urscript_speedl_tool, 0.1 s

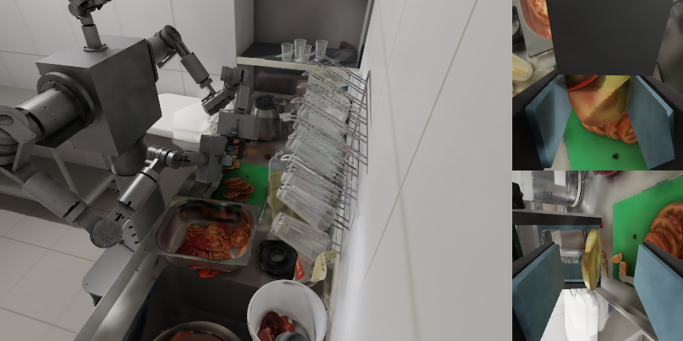R -99 659 895, 45 51 73, -15 85 -50, 46. L -80 667 925, -14 85 -51, -89 12 45, 37. Camera 888, 0 63 78, 100 0 0

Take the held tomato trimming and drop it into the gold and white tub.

speedl(in_tool([0.000, 0.000, 0.000, 0.00, 0.00, 0.00]), a=5) # right
rq_move(134) # right
speedl(in_tool([0.000, 0.000, 0.000, 0.00, 0.00, 0.00]), a=5) # left
rq_move(173) # left
